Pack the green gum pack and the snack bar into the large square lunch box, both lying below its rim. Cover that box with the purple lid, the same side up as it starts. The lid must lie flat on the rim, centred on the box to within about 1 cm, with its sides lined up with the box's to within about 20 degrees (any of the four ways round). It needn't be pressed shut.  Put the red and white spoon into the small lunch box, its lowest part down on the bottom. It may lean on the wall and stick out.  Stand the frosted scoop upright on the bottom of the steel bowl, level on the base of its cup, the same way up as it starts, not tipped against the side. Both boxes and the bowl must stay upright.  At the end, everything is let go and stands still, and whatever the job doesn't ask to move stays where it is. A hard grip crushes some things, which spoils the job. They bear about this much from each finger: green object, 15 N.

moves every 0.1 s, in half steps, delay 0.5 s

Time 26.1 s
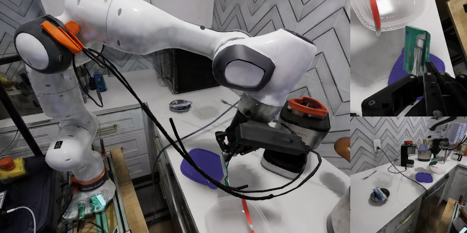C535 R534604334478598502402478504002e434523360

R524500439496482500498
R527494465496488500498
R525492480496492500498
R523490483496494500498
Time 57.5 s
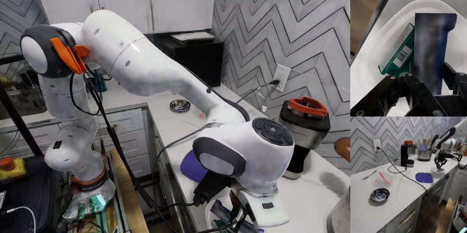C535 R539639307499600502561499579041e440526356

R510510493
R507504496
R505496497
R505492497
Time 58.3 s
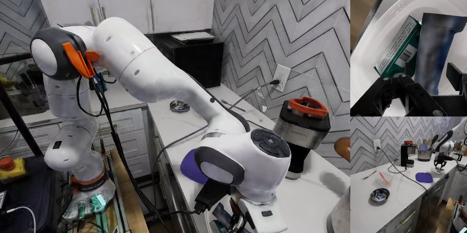C535 R540645306500600500560500580054e444528357

R496476502
R496450502
R497408520501498502513
R496372539499494503513
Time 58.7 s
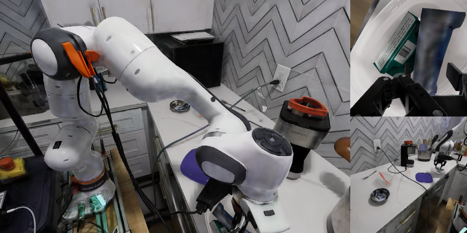C535 R541644305501600500560500580054e444528357

R497388592499486503510
R500420640498480501500
R501460676497476504500
R499490689496474505500
R495504686494474506500
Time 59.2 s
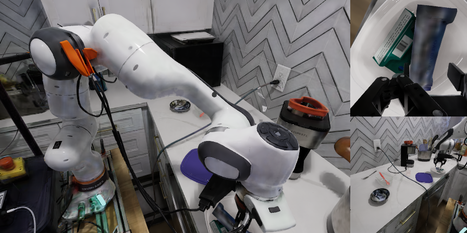C535 R543638306501600501560499580062e443527357

R492506681496474505500
R493502674495474503500
R496500670494472501500
R498498669494472501500
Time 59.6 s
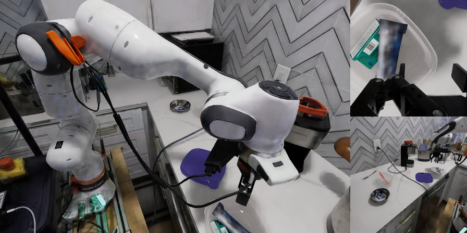C535 R547625326502600502550497587068e436524359

R502496669493474499500
R510496663493474499500
R517496659493474499500
R519500624493480499500
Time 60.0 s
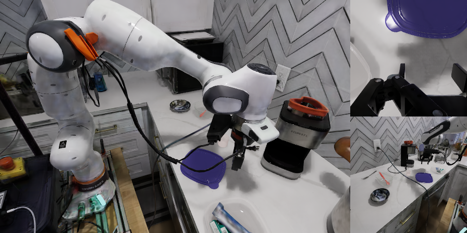C535 R550626359500600503533497594068e436524364

R519504594492486502500
R514504547492494502500
R510502515492498502500
R504500495492502502500
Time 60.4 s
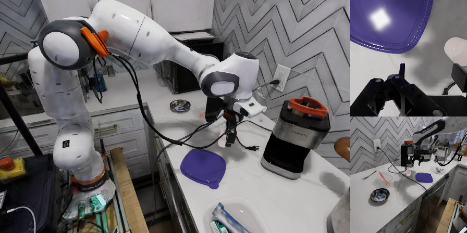C535 R551626384500600503520497598068e436524368

R500498491492502502500
R497496490492502502500
R495496491492502502500
R496496493494504501500
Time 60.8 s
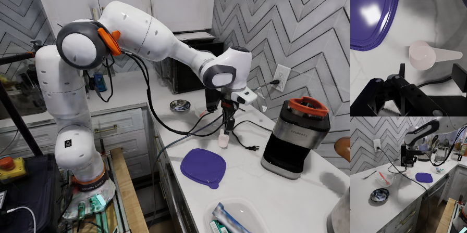C535 R553627400501600503510497599068e439526373

R498498496
hold
hold
hold
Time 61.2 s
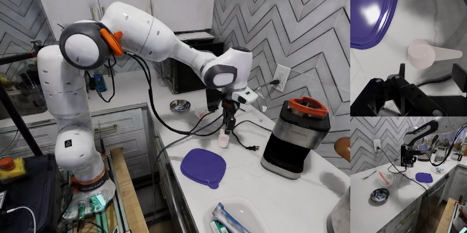C535 R554626400500600502510498599068e440526373

hold
hold
hold
hold
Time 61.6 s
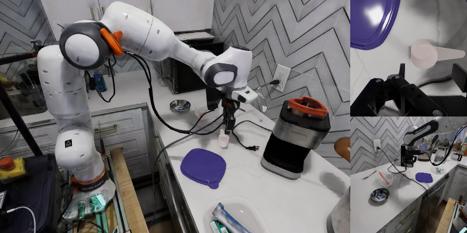C535 R553626399500600500512500599068e440526373

hold
R501522502
R502544504
R502564504
R505578504
R505576504
R503568505
R503544505504498495500
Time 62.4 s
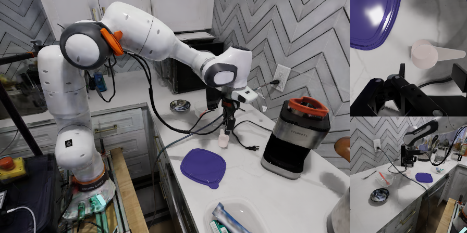C535 R553627399499600499512501599068e441527373

R501522506506498494500
R501508506506498494500
R499502507506498494500
R499502507506498494500
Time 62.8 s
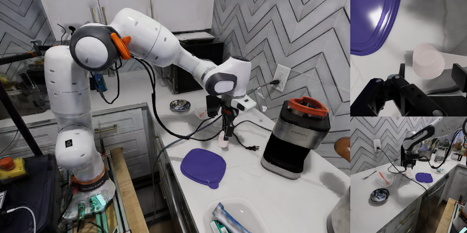C535 R553638398497600498512503599068e445529375

R499502507506498494500
R497502506506498494500
R491500505
R490498503
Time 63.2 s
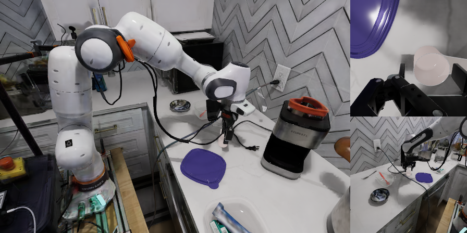C535 R554640398497600497512503599068e446530376

R491494500
R494494501
R498496501
hold
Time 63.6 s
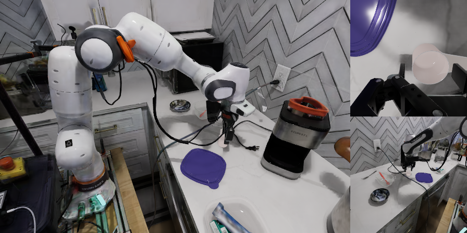C535 R555641399500600499511501599068e446529376

hold
R504504498
R504502498
R504502498
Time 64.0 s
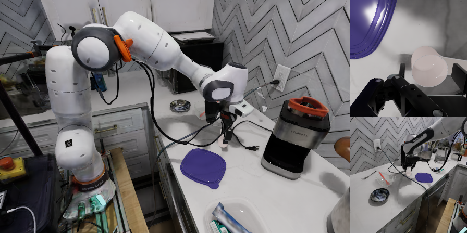C535 R553640399500600500511500599068e445529375

hold
hold
hold
hold
hold
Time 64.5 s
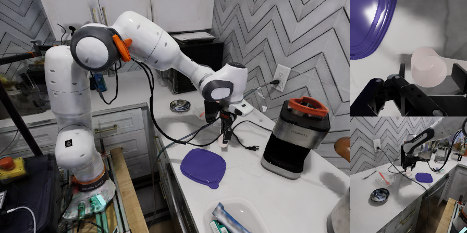C535 R553640399500600500511500599068e444528375

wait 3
R503502501498500501468
R503502501498500501468
R503502501498500501472
R504500500498500501483
R504500500498500501488
R504500498498500501488
R502500499498500501488
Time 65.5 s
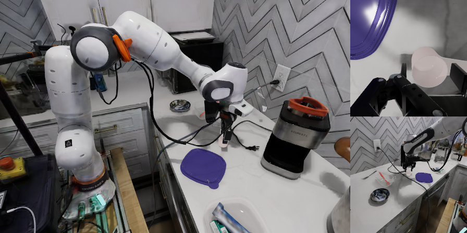C535 R553641399500600500511500599053e444528375

hold
hold
hold
R496500497
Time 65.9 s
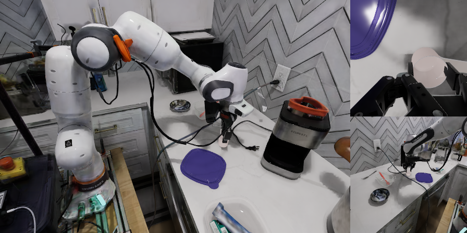C535 R553641399500600500511500599048e445529375

R496478497
R496456497
R496406497
R495362498
R478334518
R462324539
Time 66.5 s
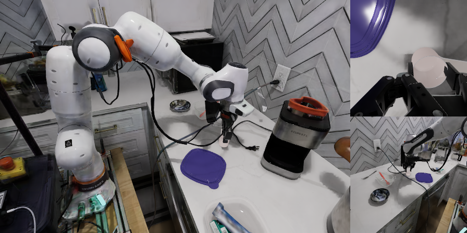C535 R554641399500600500511500599048e445529375

R439344576
R423370602
R410410625
R406442634
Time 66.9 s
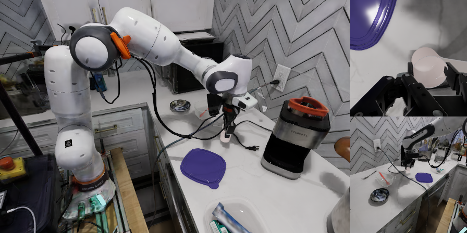C535 R555627400499600500510501599048e442527374

R404476638
R404498635
R404520631
R404536626
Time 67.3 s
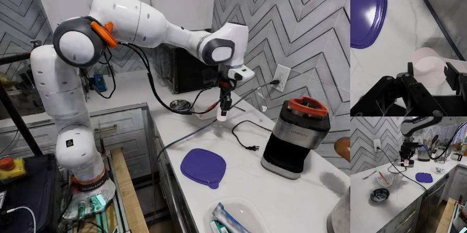C535 R548608412500600500510500600048e435525373

R406550625
R414560628
R420568631502504495490
R423570632502504495490
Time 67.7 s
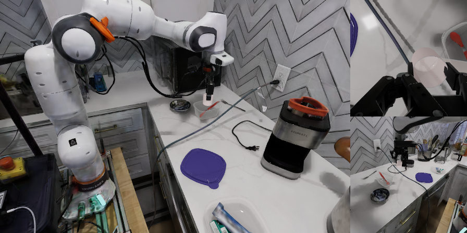C535 R533604438499600500510500600048e431524376

R425574631502504495490
R427574630502504495490
R448588598
R469598569
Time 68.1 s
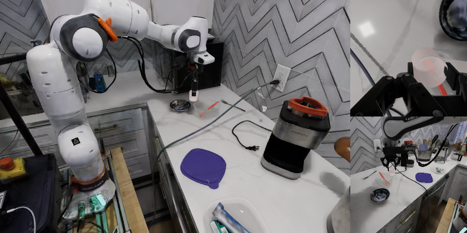C535 R520610456498600499510501600048e430524380

R491590534
R502578512
R504558503
R502544499504502495490
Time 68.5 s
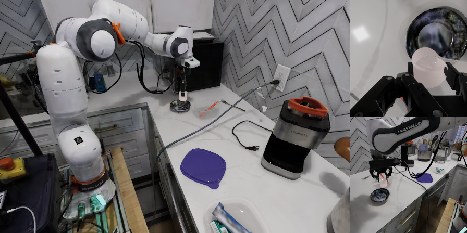C535 R507621476498600499510502599048e432527387

R501524497504502495490
R500512496504502495490
R500502496504502495490
R502500495504502495490
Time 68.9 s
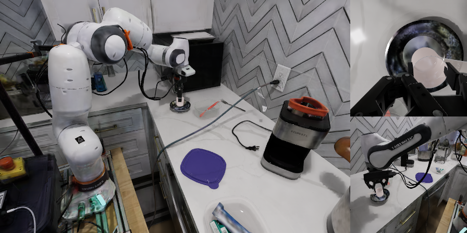C535 R505636482498600498510502599048e436530393

R501500493503502496490
R499500494
R498498492
R496496493
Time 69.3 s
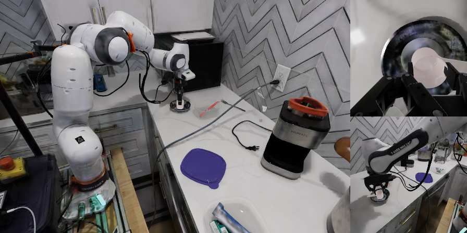C535 R505639483498600498510502599048e438531394

R496494493
R497492495
R496494497
R497496499
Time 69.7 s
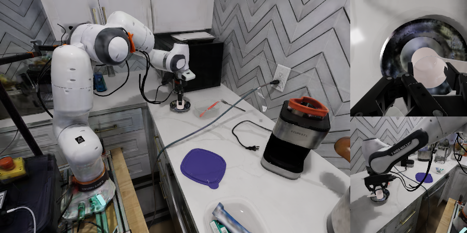C535 R505640483498600499511501599048e438531394

hold
hold
hold
hold
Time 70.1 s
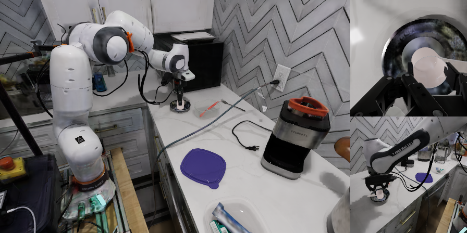C535 R505639482499600500511500599048e437530393

hold
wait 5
R501502502500500500514
R501502502500500500514
R501502502500500500514
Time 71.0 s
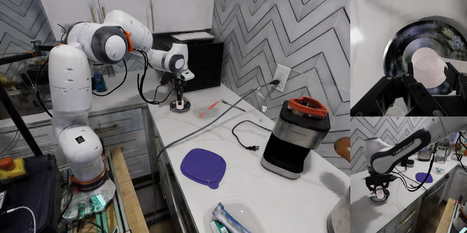C535 R504639482499600500511500599048e436530392

R501502502500500500505
hold
hold
hold
hold
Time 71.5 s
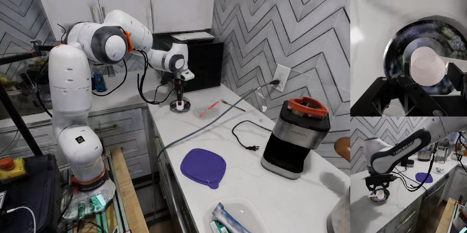C535 R505639482499600500511500599059e436530392

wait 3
R503478501
R503456501
R509422479500502500474
R514394450500506500474
R522406397498512501478
R530428357497514504488
R533458328498516505500
R528482315499516507500
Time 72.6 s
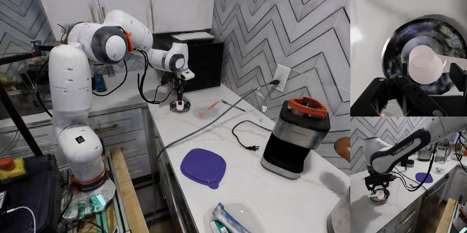C535 R505637483500600501511499599060e436530392

R522492316500516509500
R517494323502516508500
R515494329506516506500
R515494333506516506500
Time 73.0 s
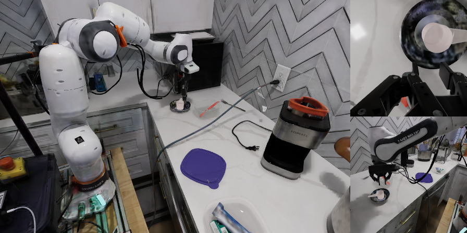C535 R513626472503600500518499598036e432526386

R517498337506516503500
R522504341508516502500
R525512344508516502500
R526518345508516502500
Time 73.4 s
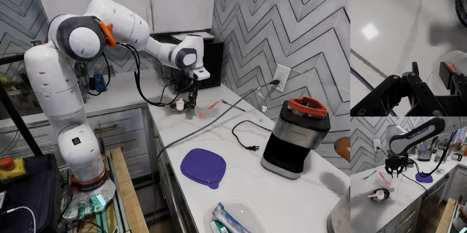C535 R522625444502600497529502596036e428523377

R527524352507516501500
R527530359507514501500
R519526392507510501500
R512524421507506501500
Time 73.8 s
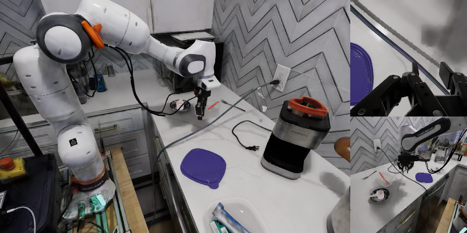C535 R530625415501600497540503592036e426522371

R504516461507502501500
R497512490507500501500
R494508506507498501500
R493506508507498501500
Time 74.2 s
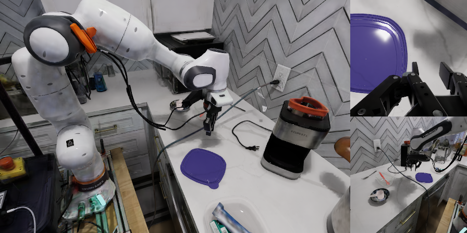C535 R536629392500600497549502587036e426521367

R493504508505498502500
R493504508505498502500
R492504506505498502500
R495502503
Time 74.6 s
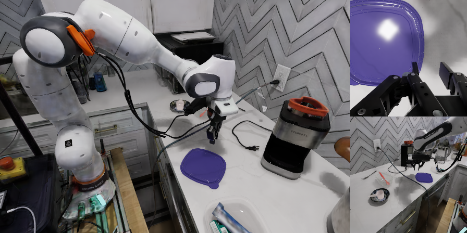C535 R538631386501600497551502586036e427522366

hold
hold
hold
hold
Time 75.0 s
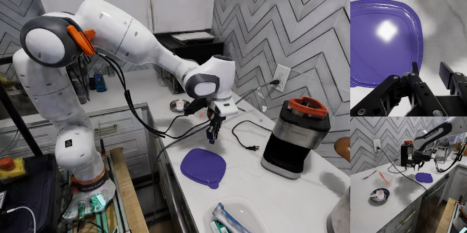C535 R537631387500600499550501586036e427522366

hold
R497516499
R496534497
R494560497500498500500
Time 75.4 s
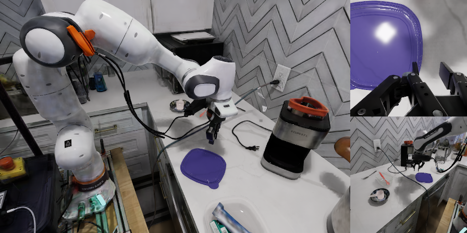C535 R537631387500600500550500587036e427522366

R495580496
R498580496
R501570497
R504556498
